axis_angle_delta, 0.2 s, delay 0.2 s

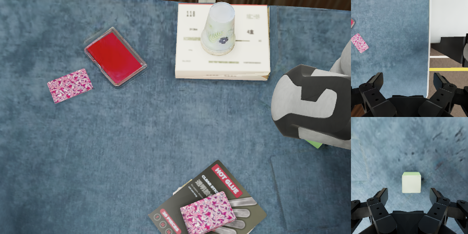R 523 -321 62, 3 0 -100, -57 -82 -1, 72. L 336 243 320, 3 0 -100, -100 3 -3, 85. Camera 163 -74 845, 41 4 -91, 10 -100 0

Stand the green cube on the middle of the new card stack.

right position: 0.2 -0.7 -0.3; rotation: 0.00 0.93 0.38 1.6
